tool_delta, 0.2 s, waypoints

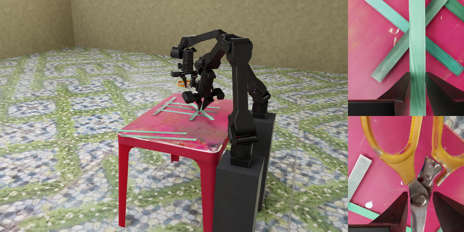R 79 443 1547, 2 100 -2, 98 -1 21, 21. L 123 462 1243, -11 94 31, 94 0 33, 12. Camera 518, 0 37 93, 100 0 0

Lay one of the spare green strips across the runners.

R505507499498502463479 L522534510486501539488
